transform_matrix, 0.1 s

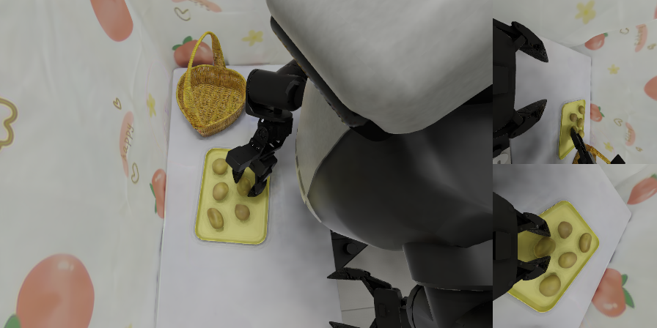R 198 -53 35, 36 34 -87, 58 -81 -8, 52. L 27 263 115, 80 -12 -58, -14 -99 1, 92. Camera 207 134 808, -3 -32 -95, -99 10 0
right matrix: 0.730 0.579 0.363 0.198 0.475 -0.812 0.339 -0.053 0.491 -0.075 -0.868 0.035; gripper: 0.052
left matrix: 0.580 -0.143 0.802 0.027 -0.074 -0.990 -0.124 0.263 0.811 0.013 -0.585 0.115; gripper: 0.092

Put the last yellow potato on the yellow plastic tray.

right matrix: 0.728 0.578 0.367 0.200 0.475 -0.813 0.338 -0.053 0.494 -0.072 -0.867 0.035; gripper: 0.033
left matrix: 0.580 -0.143 0.802 0.027 -0.073 -0.990 -0.124 0.263 0.811 0.013 -0.585 0.115
